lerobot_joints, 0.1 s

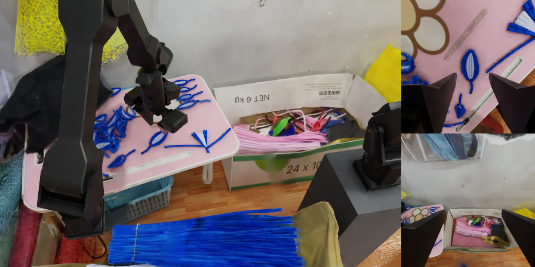R joints 1 70 74 -44 0 0, 353 -270 476, 77 1 -64, 2 -100 0, 86. L joints -23 134 68 -25 0 26, 328 139 56, 0 1 -100, -76 -66 0, 51. Camera -276 112 712, 64 -10 -76, -17 -99 -1
{"right_j1.pos": 0.5, "right_j2.pos": 69.8, "right_j3.pos": 74.3, "right_j4.pos": -44.3, "right_j5.pos": -0.2, "right_j6.pos": -0.1, "right_grip.pos": 100, "left_j1.pos": -22.6, "left_j2.pos": 133.9, "left_j3.pos": 68.1, "left_j4.pos": -24.6, "left_j5.pos": -0.4, "left_j6.pos": 26.4, "left_grip.pos": 60}

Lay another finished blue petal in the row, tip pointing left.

{"right_j1.pos": 0.5, "right_j2.pos": 69.8, "right_j3.pos": 74.3, "right_j4.pos": -44.3, "right_j5.pos": -0.2, "right_j6.pos": -0.1, "right_grip.pos": 100, "left_j1.pos": -22.5, "left_j2.pos": 134.6, "left_j3.pos": 68.3, "left_j4.pos": -24.1, "left_j5.pos": -0.4, "left_j6.pos": 26.5, "left_grip.pos": 60}
